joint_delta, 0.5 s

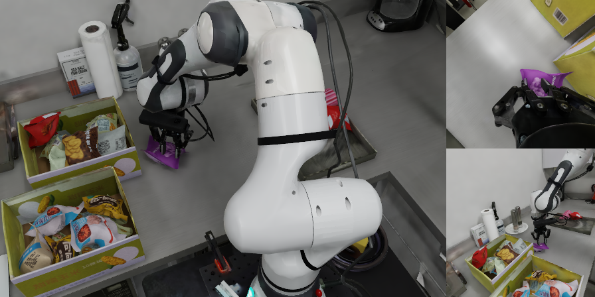R joints -15 47 18 -108 -5 142 45, 560 76 62, -21 20 -96, 66 75 2, 40. Camera -301 267 1103, 59 -25 -76, -40 -92 -1

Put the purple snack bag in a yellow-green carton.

R500558507608417395326499
